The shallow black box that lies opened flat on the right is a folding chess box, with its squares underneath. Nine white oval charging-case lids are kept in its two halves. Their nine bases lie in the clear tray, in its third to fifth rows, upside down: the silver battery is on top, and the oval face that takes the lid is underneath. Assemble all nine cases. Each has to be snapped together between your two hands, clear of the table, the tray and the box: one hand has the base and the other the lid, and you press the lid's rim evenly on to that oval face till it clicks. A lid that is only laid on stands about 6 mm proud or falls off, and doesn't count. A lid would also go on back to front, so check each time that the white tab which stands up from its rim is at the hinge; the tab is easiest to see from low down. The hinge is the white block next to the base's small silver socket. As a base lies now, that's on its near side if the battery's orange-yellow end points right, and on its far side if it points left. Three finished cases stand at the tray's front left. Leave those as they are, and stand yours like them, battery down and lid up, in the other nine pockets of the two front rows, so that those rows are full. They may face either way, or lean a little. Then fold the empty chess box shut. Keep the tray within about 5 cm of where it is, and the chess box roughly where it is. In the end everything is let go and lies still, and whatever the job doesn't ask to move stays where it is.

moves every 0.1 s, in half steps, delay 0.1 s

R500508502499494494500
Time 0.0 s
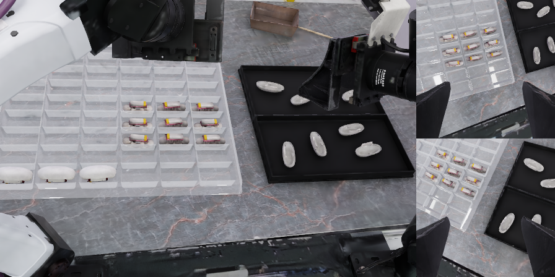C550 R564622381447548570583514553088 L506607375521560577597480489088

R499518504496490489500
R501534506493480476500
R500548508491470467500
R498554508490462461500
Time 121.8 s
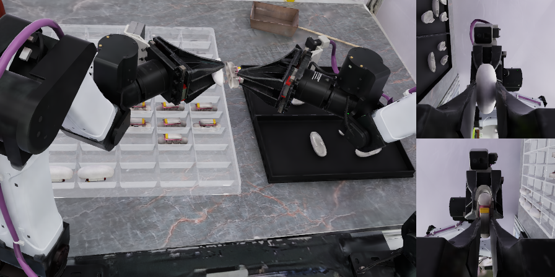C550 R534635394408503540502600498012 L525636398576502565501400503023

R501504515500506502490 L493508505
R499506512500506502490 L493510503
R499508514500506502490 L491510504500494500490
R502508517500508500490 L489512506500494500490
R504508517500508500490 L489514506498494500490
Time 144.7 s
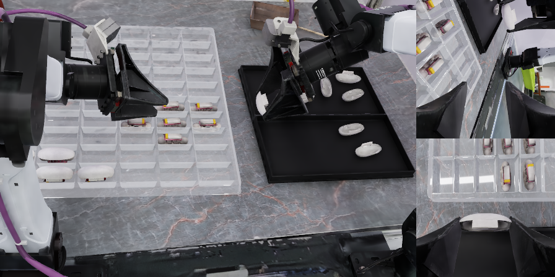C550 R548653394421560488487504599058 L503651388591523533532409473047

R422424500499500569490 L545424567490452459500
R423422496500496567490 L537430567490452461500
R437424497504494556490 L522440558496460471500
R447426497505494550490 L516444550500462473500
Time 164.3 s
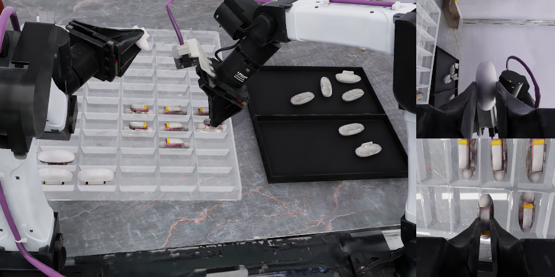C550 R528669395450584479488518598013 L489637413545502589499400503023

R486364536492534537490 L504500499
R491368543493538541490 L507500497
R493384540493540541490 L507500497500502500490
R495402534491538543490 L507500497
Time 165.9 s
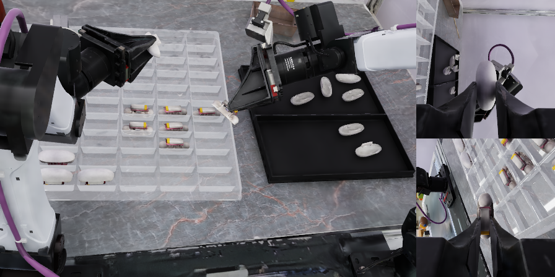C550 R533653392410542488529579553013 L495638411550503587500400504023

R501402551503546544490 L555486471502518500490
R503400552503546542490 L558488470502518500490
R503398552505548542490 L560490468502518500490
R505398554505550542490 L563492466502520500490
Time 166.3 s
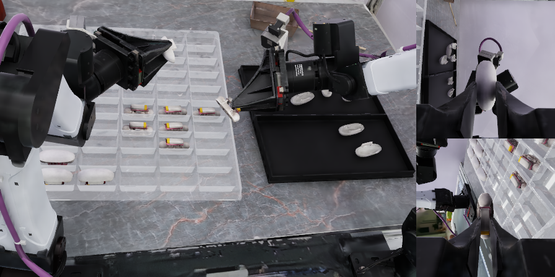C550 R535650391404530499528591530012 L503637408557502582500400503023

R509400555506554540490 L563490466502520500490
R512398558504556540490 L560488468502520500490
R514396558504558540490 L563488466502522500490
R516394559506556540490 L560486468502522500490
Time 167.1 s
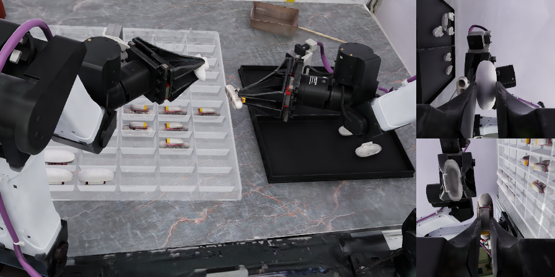C550 R537646393405517526516598493012 L517638400569504572501400505023

R496406530518540530490 L537476488506516499490
R495408534525532526490 L528476494506512499490
R497414534530528523490 L526482495506510499490
R499420533533526519490 L526488495504508499490
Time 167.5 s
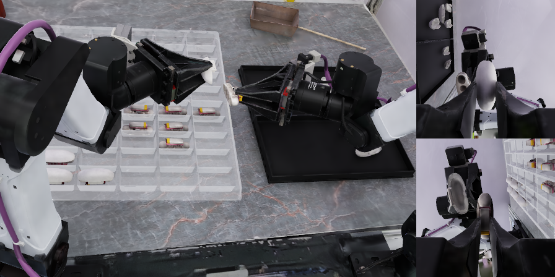C550 R535644393407516533510598483012 L520637398573503569501400504023

R500426529535522518490 L528492496504506499490
R500432527535520516490 L526496495504506499490
R502432529535520516490 L523496499504504499490
R500434529533520515490 L518496500
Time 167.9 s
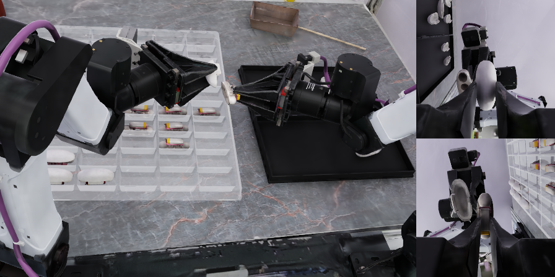C550 R534644392408514535509598484012 L523637397574504567501400504023

R502438529532520515490 L516492501506502499490
R502440529532520515490 L514492501506500499490
R504442529530520515490 L512492503
R506440530530518515490 L512492503
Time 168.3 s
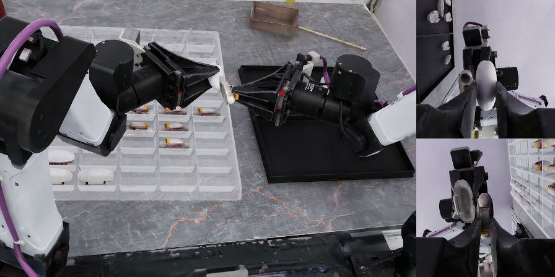C550 R534643392408513536508599485012 L524638397575503566501400504023

R506438530530518515490 L510494502
R505438532530518515490 L510494502
R505438532532518515490 L508494502
R506440530530516513490 L505494503
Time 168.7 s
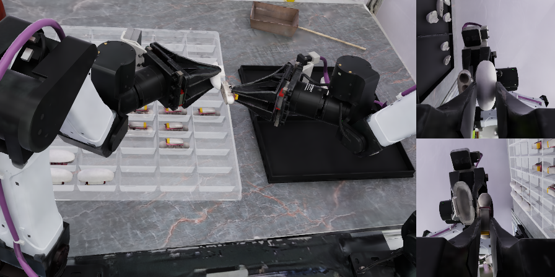C550 R534643392408512538507599486012 L525638397575503566501400504023

R505446524526514512490 L503494505
R504456517523510509490 L501494504
R503460513519506508490 L502494502
R503468507513504505490 L502494502
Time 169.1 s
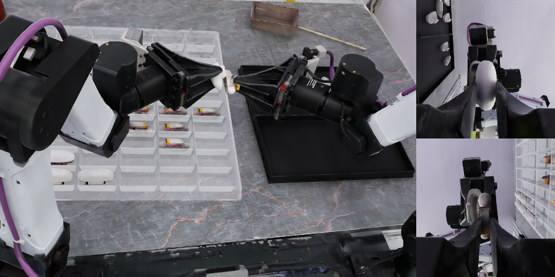C550 R534640395410507543504600492012 L525638397575503567501400503023

R502480502507500504490 L500496500
R500490502
hold
R498504502
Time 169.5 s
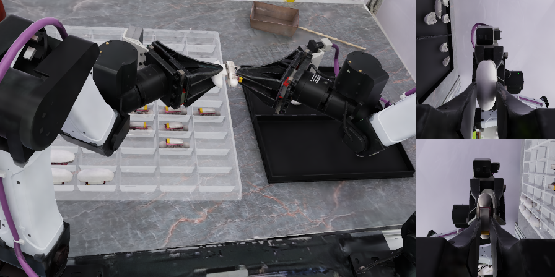C550 R534636396411502545501600499012 L525637397575502567501400502023

R498504502
R498506500
R498506500
R498504500
R498504502
R498504502
R498504502
R498508500
R500508500
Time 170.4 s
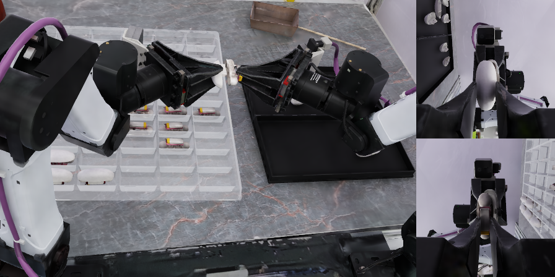C550 R534635396410501545501600499012 L525637397575502567501400502023

R500508500
R500504500
hold
hold
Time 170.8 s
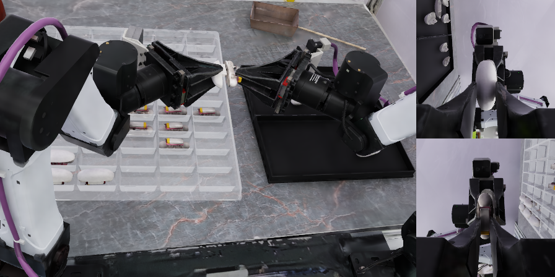C550 R534636396410502544502600498012 L525637397575502567501400502023

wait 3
R500500500 L502498498
R500502500 L502496498
L502496498
L502496498
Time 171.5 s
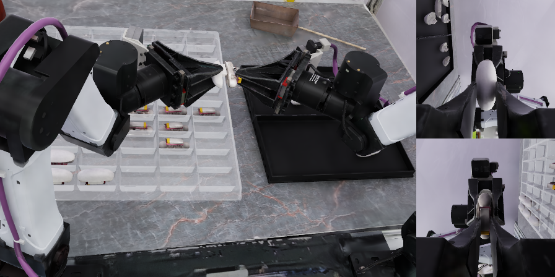C550 R534636396410503544502600498012 L525637397575502566501400502023

hold
hold
hold
hold
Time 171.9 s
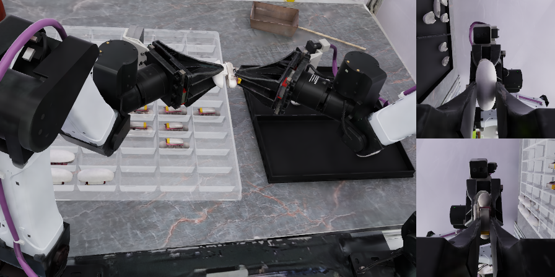C550 R534637396410503544502600497012 L525637397575502566501400502023

hold
hold
hold
hold
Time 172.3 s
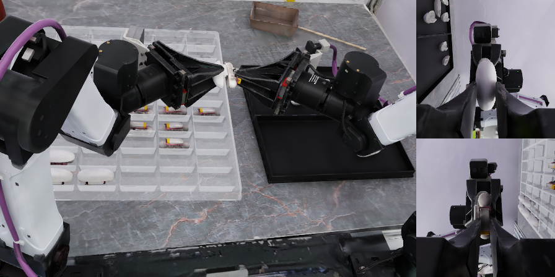C550 R534637396410503544502600497012 L525637397575502566501400502023

hold
hold
hold
hold
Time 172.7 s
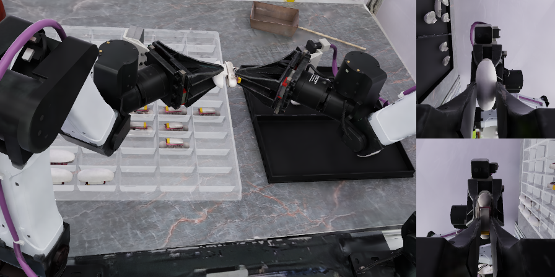C550 R534636396410502544502600498012 L525637397575502566501400502023

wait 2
L502498500
R498502500 L504500499
R497502497 L504500499
R497502497 L504500499
R495502495 L505500497500502500490
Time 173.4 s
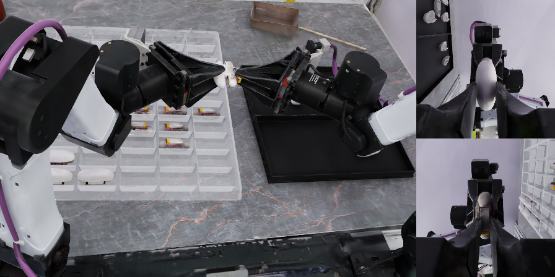C550 R534636396410502544501600498012 L526637397575502566501400502023

R492502490 L507500495
R488500487500496500490 L512500492502504500490
R487500483 L512500490502506500490
R481500475500490500490 L520498484502510500490
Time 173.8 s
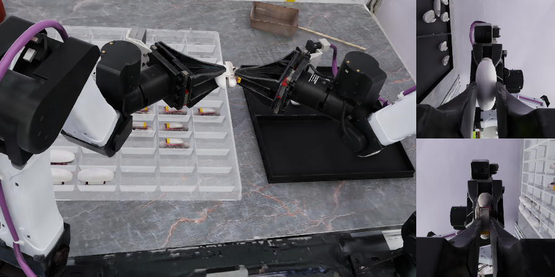C550 R534636396410502544501600498012 L526637397575502567501400502023

R476498468500486500490 L525498479502514498490
R469496454500478500490 L541496464502524498490
R462494441502472500490 L552494450502532498490
R465494445502474500490 L547494453502530498490
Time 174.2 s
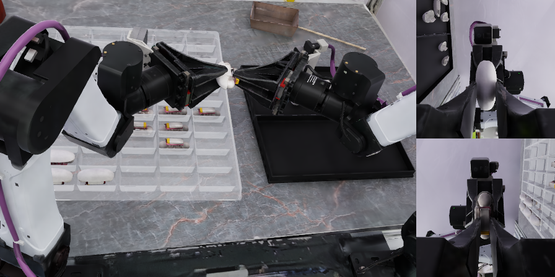C550 R533636395410502544501600498012 L527637396575502567501400502023

R467494446502474500490 L547494455502530498490
R476496462500482500490 L533496468502522498490
R483498474500488500490 L524496476502516498490
R486498479500492500490 L518498481502512500490
R491500486500494500490 L513498488502508500490
R493500492500498500490 L508500491500506500490
R497502497500500500490 L505500497500504500490
R500502502498502500490 L500500500500500500490
L500500500
R503502505498504498490 L495500503
R507504508 L493500505500498500490
R505504507 L493500505
R505504505 L493500505
R502502502 L495500503
R502502500 L496500501500500500490
R500502500 L496500501
R500502500500500498490 L498500500500502500490
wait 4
R502502500 L496500501
R503502503498502498490 L496500501
R502502500 L498500500
hold
hold
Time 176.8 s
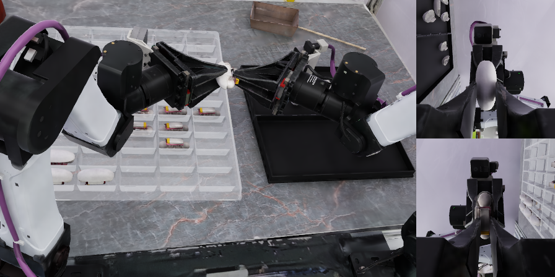C550 R533636395410502544501600498013 L527637397575502566501400502023

hold
hold
hold
hold
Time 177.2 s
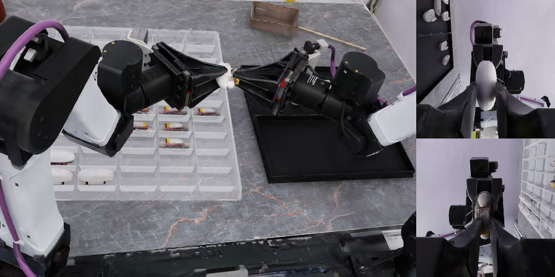C550 R533636395410503544502600498013 L527637396575503566501400503023

hold
hold
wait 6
R502502502500500502525
R502502502500500502525
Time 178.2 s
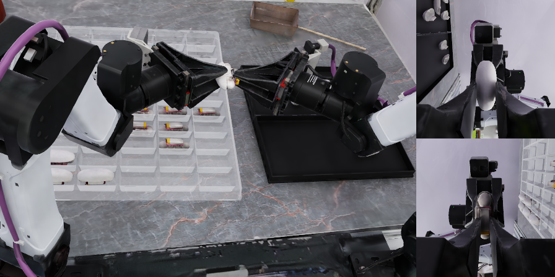C550 R533636395410503544502600498013 L527637396575503566501400503023

R500502500500500500523
R499502496 L503504497
R499502494 L505506497
R497500493 L505506497
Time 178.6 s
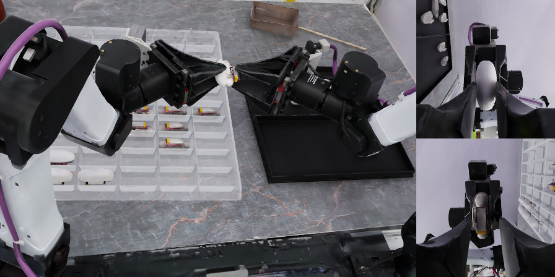C550 R533636396411503546502600498036 L526636397575501566501400501023

R497502493 L505508497
R510502500 L492508500500502502490
R521502509 L479508502501504504490
R535508520500492490500 L466514497509512514490
R542514523502488482500 L457520491515520524490
R540520523503480468511 L460526479523530534490
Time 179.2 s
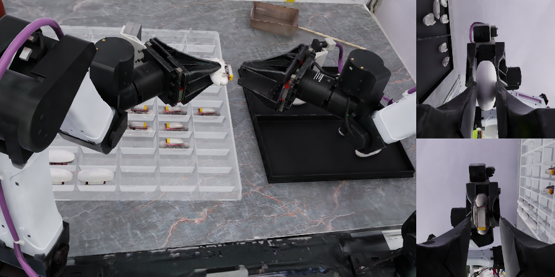C550 R537638399412505546504600496036 L523636398575501566502400499023

R534512522509472459511 L466530468526538538490
R526506520512468455508 L472524461530542541490
R528514514511466451500 L472522459532544542490
R533532509504466446511 L470526459532546542490
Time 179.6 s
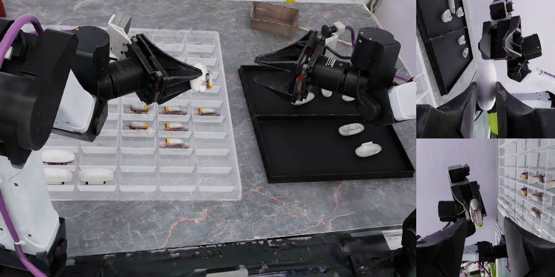C550 R544640406411520541521598499046 L516639396582507556517402487023

R536540506500466445511 L468532458530546541490
R540542507500466445508 L467536456528546543490
R540550505498466444500 L465540452526544542490
R545558502494466443511 L464538449524544542490
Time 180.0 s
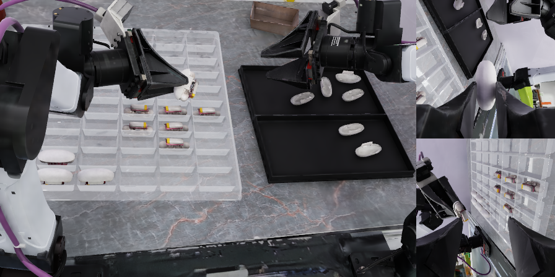C550 R549642411414539533544590507056 L510641394589515543532411466023

R547556500494466443511 L462540447522544540490
R551548503498468442508 L461542442520546539490
R552544507498470442500 L460544438518546539490
R554542508498470442510 L461546432517546536490
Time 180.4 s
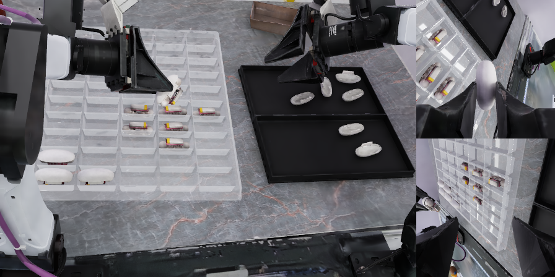C550 R555648415423560522563576514067 L504643392590528532542428446023

R555542510498472442510 L462550430513546536490
R558542508498472442507 L460550428511544535490
R559540509498472442500 L459546434512542537490
R559536511498472442500 L456542437514540538490
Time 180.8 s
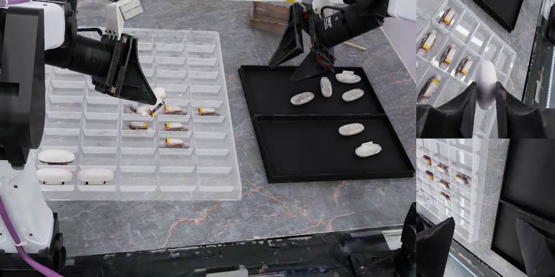C550 R560652420436575516577560522076 L499647388589540522543443430023

R559534513498472442500 L456538439514540538490
R559532513498472442500 L455536443514540538490
R555530510498472442500 L455534445514540538490
R553528509498470442500 L454532447514540538490
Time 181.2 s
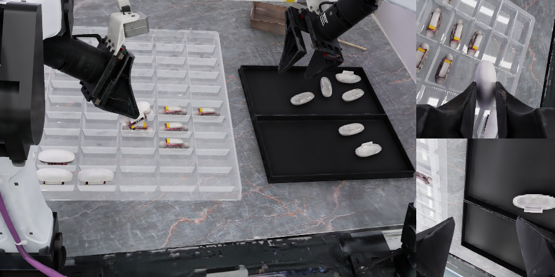C550 R569658426458590512588536532076 L492652384581557513538465415023

R551526509497470440500 L452530447516538538490
R549530509496472442500 L452524449518538539490
R546530506497474446500 L454520449519536537490
R536524495494480460500 L466516450509528526490
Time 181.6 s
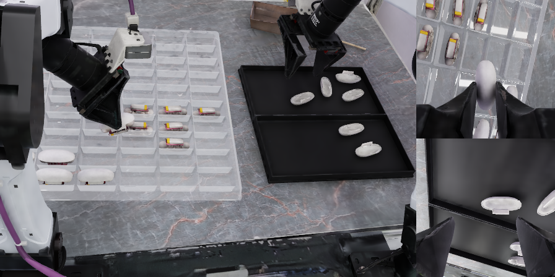C550 R576663430480598510590514542076 L486656381570570510528485405023

R524516491496484471500 L473524445501526523490
R514508493496488479500 L479528446498522518490
R508506493498490483500 L481530447496520518490
R502508490497490487500 L484524450497518514490
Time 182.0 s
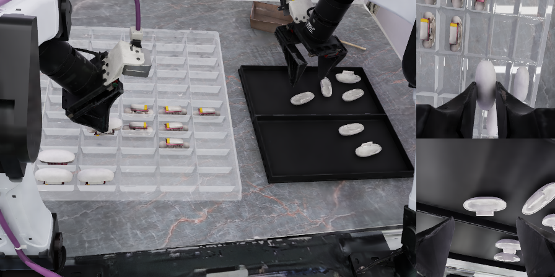C550 R579666431492599508588503547076 L481658379562578509519497402023

R500506490496492489500 L490522459496516511490
R500502492496492491500 L496524462494512507490
R498500491495494493500 L499528465492510507490
R498500489495494495500 L501526466493508505490
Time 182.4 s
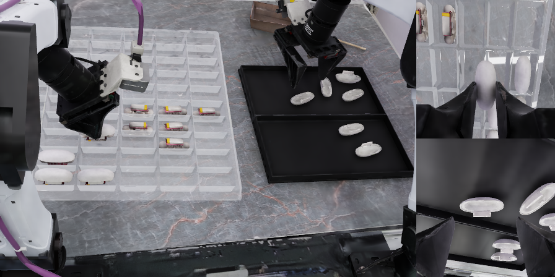C550 R580667431495600509588500548076 L479661378557582509514502401023

R496500489495494495500 L505518468491508502490
R496498491497494495500 L507510469492506500490
R496498491497494495500 L509506469490506498490
R497498493 L509506467488506497490
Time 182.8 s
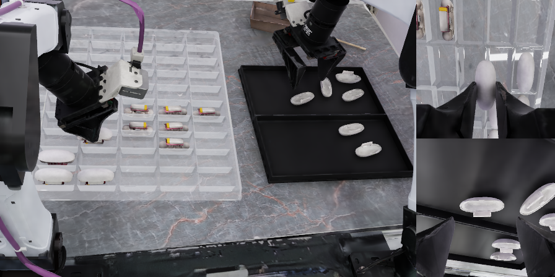C550 R580667430496600508587499549076 L478662378555583510513503401023

R501498496 L512506466488506497490
R502498498 L512506466488504497490
L509506469488502497490
L505502478492502498490
